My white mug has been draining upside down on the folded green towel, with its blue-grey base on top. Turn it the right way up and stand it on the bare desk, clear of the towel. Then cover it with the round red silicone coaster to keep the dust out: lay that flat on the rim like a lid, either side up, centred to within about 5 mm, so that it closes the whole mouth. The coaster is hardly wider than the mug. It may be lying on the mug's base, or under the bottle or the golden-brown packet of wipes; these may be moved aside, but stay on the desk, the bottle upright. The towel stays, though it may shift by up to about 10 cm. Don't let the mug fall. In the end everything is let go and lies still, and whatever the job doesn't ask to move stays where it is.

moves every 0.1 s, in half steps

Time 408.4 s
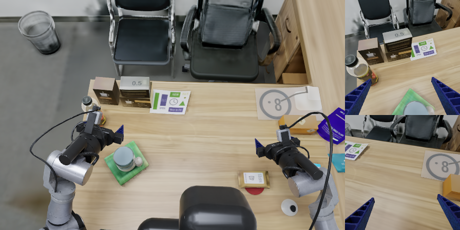C564 R586773360478555581596500527104e615749243 L432745363523556579596501471103e401748266

R498508494496492494500 L502508496494496498500
R497514486492486490500 L502516494490490498500
R497522480489480484500 L504524492484486499500
R495528476487474481500 L505530488480482497500
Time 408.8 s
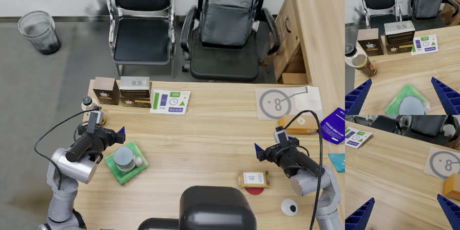C564 R586776356473562574592494539104e618745245 L432749362518564575598497480103e400746269

R495532474483474481500 L505530486478480497500e479466517
R497530474483474481500 L507532486478482497500e473456515
R495530474485472481500 L505534486478482497500
R495530476485474481500 L505536486476480495500
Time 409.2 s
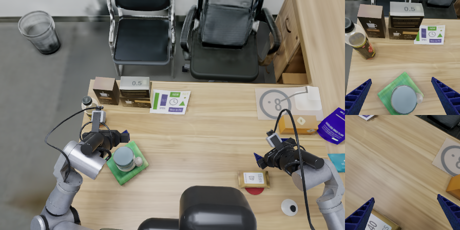C564 R584782351470574560581487557104e622738249 L433756358509575565600491496103e398740273

R495530474485474481500 L503532488478480497500e487462525
R495528474485472481500 L503532488478482497500e481454521
R497530474485472481500 L503534486476482497500
R495530476485474481500 L503534486476480497500
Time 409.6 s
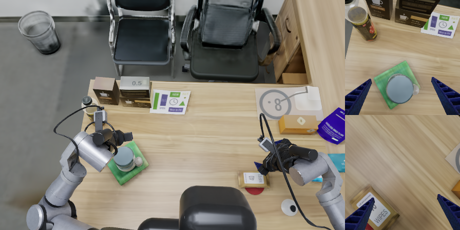C564 R584788345470584546565483574104e624734254 L434763355502585553599489513103e396734279

R495530474483474481500 L505534486478480495500e499470524
R495528474485472483500 L507534486478480495500e495464520
R497528474485474481500 L501534486476480497500
R497528474485474481500 L505534486476482495500
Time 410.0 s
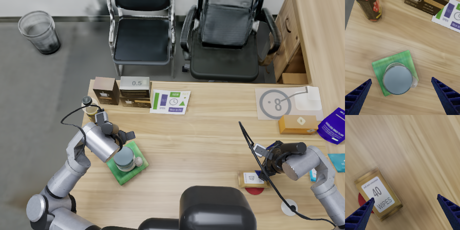C564 R582795340475592530547484587104e624731261 L435770352499593538595489530103e397730284

R495528476485472481500 L505534486478480495500e507482524
R497528474485472481500 L505534486478480495500e503474522
R493528476485472481500 L501534486476480497500
R495530476485474481500 L503534486476480495500
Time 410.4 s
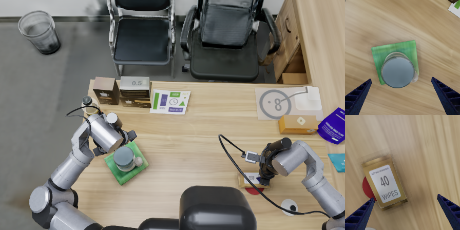C564 R582800334484598515526489596104e622732268 L436777349498598521589492545103e399727289

R495516486491486488500 L506520492486488497500e501480512
R497514486492486490500 L504516494488490499500e494472510
R497518484491482488500 L498518492486488499500
R495518484491484488500 L502522492486488497500
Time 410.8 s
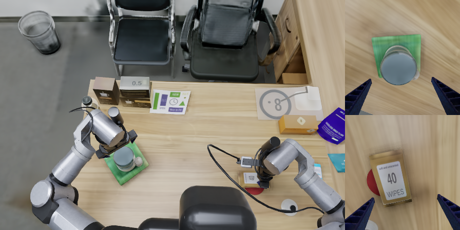C564 R581804331491599507513494599104e620732272 L437781347499599511584495554103e400724291

R498510492494492494500 L504512494492492498500
R498508494496492496500e499488514 L504510494494494498500e494472504
R498510492496490494500e501484516 L504510496494494498500e492464506
R500508492496490492500 L494510496492492500500
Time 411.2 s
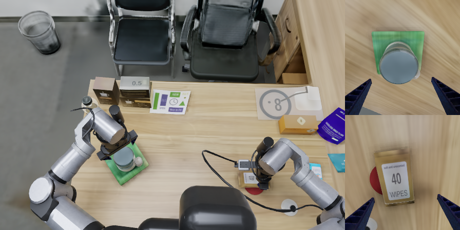C564 R581806329495600504507497600104e619731275 L437783346499600506581497558103e400721293

R500508492496492494500 L500510496492494498500
R500508492496492494500 L502510496494494498500
R500510492496492494500 L504510494494494498500e498476508
R498506494496494496500e497488516 L502508496494496500500e496468508
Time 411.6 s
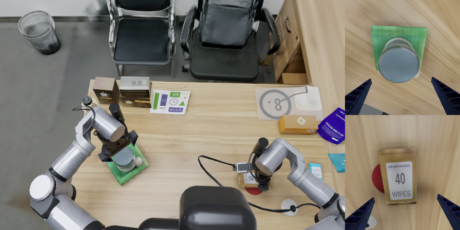C564 R581807328499600500501500600104e618732277 L438785345501600501579499561103e401720294

R498504498e501486512 L494504500
hold
hold
hold
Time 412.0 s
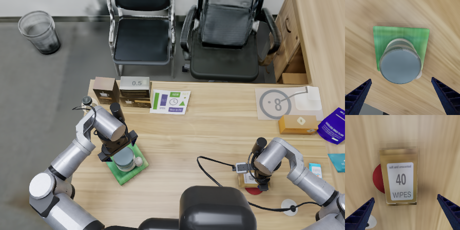C564 R581808328500600500500500600104e618731278 L438786345500600500579500562103e401718294

hold
R498528492 L498524498
R495556484 L498548494
R497560482 L500566492
R500546492 L502562496
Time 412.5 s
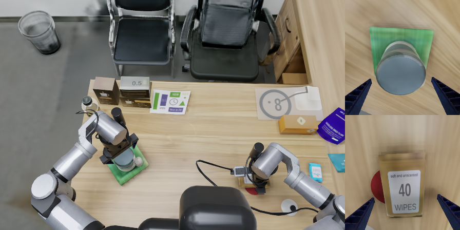C564 R580817326500600500500500600104e617734277 L437795345500600501578500562103e401721293

R500534498 L500552496
R500530496 L500542498
R500526496 L500534498e502506500
R500518496 L500522498e500500500
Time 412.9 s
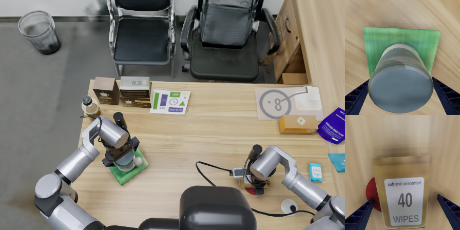C564 R580822326500600500500500600104e616736276 L438803345500600500578500562103e402724293

R500508496500500500460 L498508498500500500460
R500502498500500500460 L500500500500500500460
R498502498500500500460 L500500500500500500460
R500502500500500500460 L500500500500500500460
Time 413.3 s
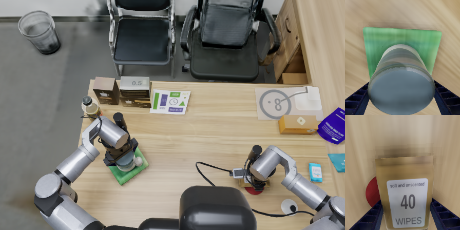C564 R580822326500600500501500600068e616737276 L437804345500600500578500562091e402724293

R498500498500500500460 L500500500500500500460
R498500498500500500460
R498500498500500500460
hold
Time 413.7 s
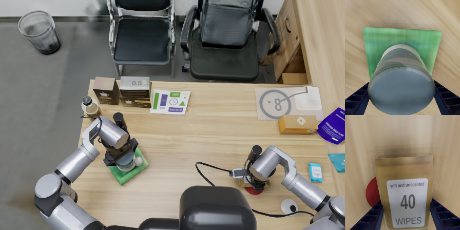C564 R580822326500600500501500600067e616736276 L437804345500600500578500562091e402724293

R500480500 L500478500
R500460500 L500456500
R502468506 L502464504
R500488508 L502488504
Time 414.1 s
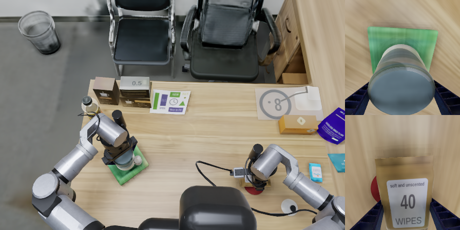C564 R580818326500600500501500600067e616735277 L437798345500600500578500562091e401722293

R502498504
R502498504
R502498504
R502498504
R500498502
R499498526500510500490 L504482500502502494490
R498498550500520500490 L508466500503504488490
R497496566500526500490 L516462503507506484490
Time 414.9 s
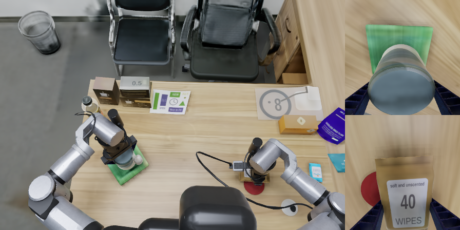C564 R580818332500600500510500600067e613736281 L439794344506600502579494560091e399720291

R497496570500528500490 L524468501507508482490
R497496562500524500490 L524474501505506484490
R497498562500526500490 L526478501505506484490
R497498568500530500490 L532478501507506480490
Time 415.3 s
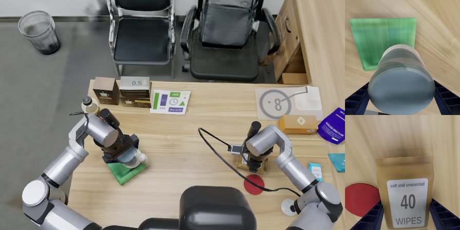C564 R579817346500600499529501596067e605737290 L444789344519598505581481556091e396718288

R499496562502526500490 L528482499507506482490
R501496562500524500490 L530480499507506482490
R497498568500528500490 L538478498507508480490
R496498552502522500490 L528482501505506486490
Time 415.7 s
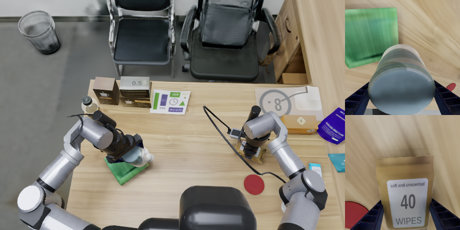C564 R578817358499600500546500589067e594736299 L451785344533594508580468550091e394718285

R500510534500514498490 L528482501505506482490
R501522532500514498490 L540474500509508476490
R499526520500510500490 L544472500509506474490
R504526506 L546470498509508474490
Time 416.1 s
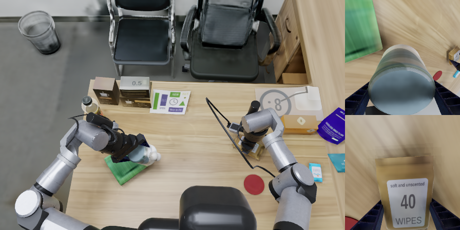C564 R578821364499600500553500585067e587735304 L459780344549587511576452544091e393720282

R502522500 L544472500509510474490
R500516500 L548472498509510474490
R500508500500498500538 L546472500509508474490
R500504500500498500538 L546470500509508472490
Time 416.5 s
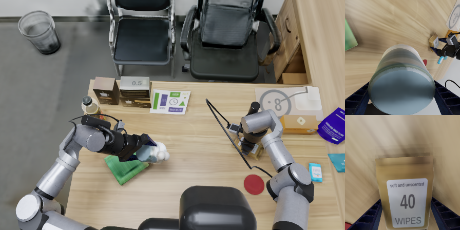C564 R578823364499600500552500585083e585735304 L469774343565575512568435534091e393724280

R500504498500500500530 L546470500509508472490
R500502498500500500511 L544472500509508474490
R498474498494504506500 L546470500509508472490
R500444496491510514500 L546470500509508472490e520546497
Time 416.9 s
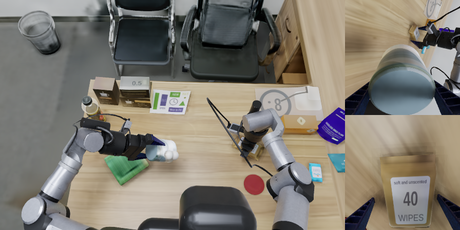C564 R578820363496600497554505584103e585734305 L478768342580560511556421525091e395730278

R492428498489514523500 L542472500507506474490
R482432491487516527500 L542470500507508474490
R484456495491512518500 L526480501505504484490
R479462487491512518500 L528480501505504482490
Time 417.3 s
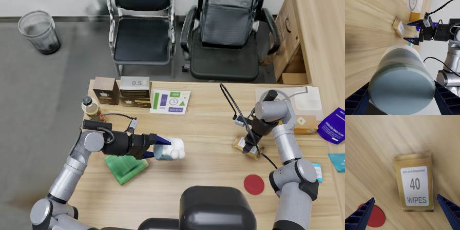C564 R574808361479597490560521578103e587728307 L485763342588546510544412518091e398737278

R463454474485516527500 L540472500507508476490
R477468485491510516500 L528482499503506484490
R477468485491510516500 L528480501505504484490
R463454476487516527500 L538472500507508476490
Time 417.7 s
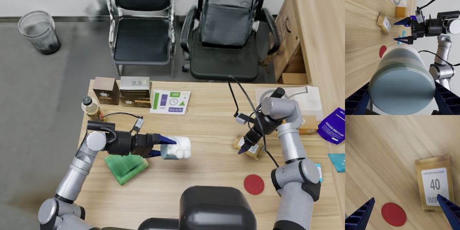C564 R567800357463592484562537570103e588726307 L492759341594533507532406512091e403743280

R463446476485518531500 L546468498507510472490
R461450476483516531500e518486497 L544468500509508472490
R461450480483518531500e516486497 L544466500509508472490
R471452481483518525500 L544468500507508472490
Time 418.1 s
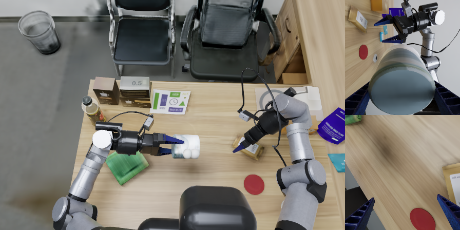C564 R559789352441578480559558556103e592724306 L501753341599513502513401504091e410750282

R465452484483518529500 L538472500505508478490
R465452488483518531500 L530478499505506482490
R469452489483518531500 L522482499503504486490
R468454494483518531500 L516486499502504490490
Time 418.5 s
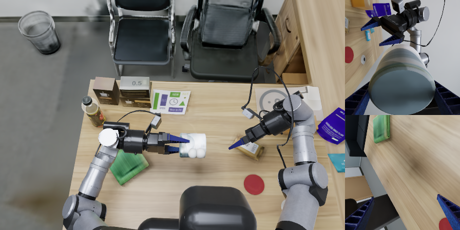C564 R551778350423560481550577541103e594726304 L507750341600502498502400500091e416753284

R467454490483518531500 L510490502502502494490
R463452484481518531500 L504494500
R465452482483516529500e540526462 L502496500
R465450482485516529500e544524456
